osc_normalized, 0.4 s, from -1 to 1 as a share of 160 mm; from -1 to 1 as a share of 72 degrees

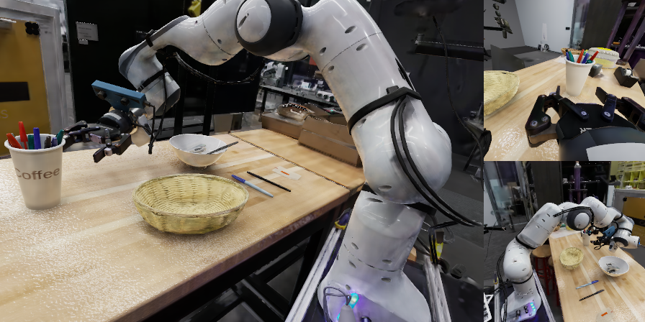R 620 176 83, -26 93 -26, 96 28 4, 88. Camera 56 514 350, 40 -84 -37, -86 -48 16

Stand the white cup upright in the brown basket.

[-0.001, -0.004, 0.001, -0.004, -0.006, 0.003, -1.00]
